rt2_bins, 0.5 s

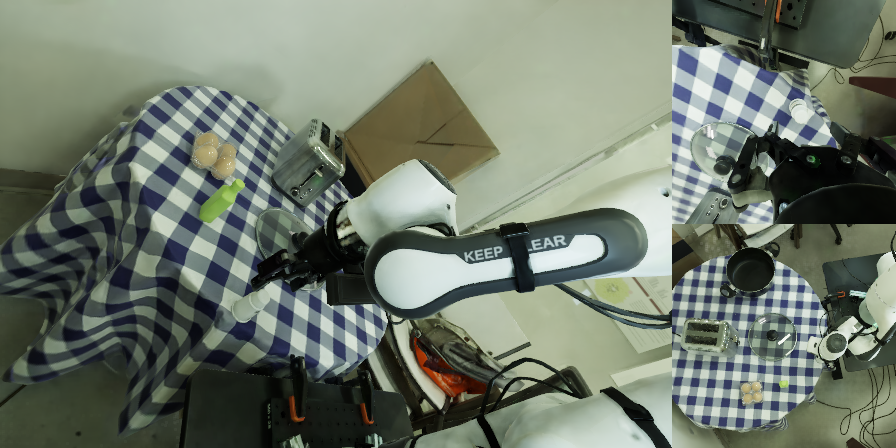R 310 189 96, 0 0 -100, -26 97 0, 88. Camera 7 538 493, 63 -65 -43, -17 -66 73

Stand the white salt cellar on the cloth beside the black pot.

0 128 128 97 128 128 128 0
